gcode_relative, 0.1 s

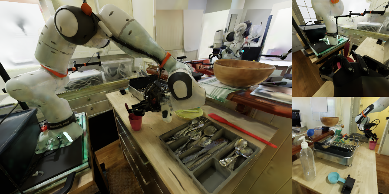R 343 -187 127, -65 70 -31, 73 68 0, 37. Camera 182 -650 426, 42 79 -44, 87 -49 -5

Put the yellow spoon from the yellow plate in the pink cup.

G91 G1 X12.5 Y-5.0 Z3.8 A-2.1 B-2.0 C0.4 S37.1
